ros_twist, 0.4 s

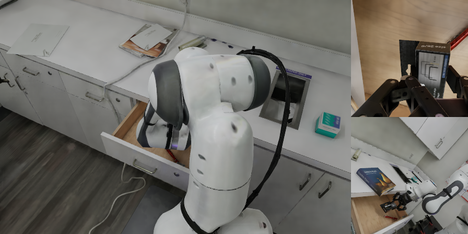R 413 297 -48, 26 22 -94, -96 -7 -28, 46. Camera -200 2 860, 59 27 -76, 42 -91 1

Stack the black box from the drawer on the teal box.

twist: {linear: {x: 0.009, y: -0.069, z: 0.156}, angular: {x: 0.01, y: 0.00, z: 0.00}}
gripper: {position: 0.006}
